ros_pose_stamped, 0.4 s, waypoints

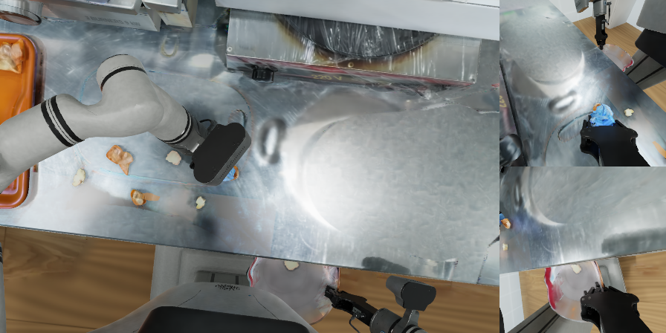R 10 -232 -62, 9 49 -87, -15 -86 -49, 4. L 267 41 33, -22 -34 -92, -84 54 0, 37. Camera 278 15 808, -2 -4 -100, 12 -99 4
right_pose: {position: {x: 0.0098, y: -0.2324, z: -0.0619}, orientation: {x: -0.963, y: 0.086, z: -0.022, w: 0.254}}
right_gripper: {position: 0.0040}
left_pose: {position: {x: 0.2668, y: 0.0412, z: 0.0329}, orientation: {x: 0.469, y: -0.859, z: 0.097, w: 0.180}}
left_gripper: {position: 0.0371}

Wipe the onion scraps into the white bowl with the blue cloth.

right_pose: {position: {x: 0.0099, y: -0.2322, z: -0.0618}, orientation: {x: -0.963, y: 0.086, z: -0.022, w: 0.253}}
right_gripper: {position: 0.0000}
left_pose: {position: {x: 0.2313, y: -0.0139, z: 0.0335}, orientation: {x: 0.456, y: -0.866, z: 0.096, w: 0.182}}
left_gripper: {position: 0.0000}
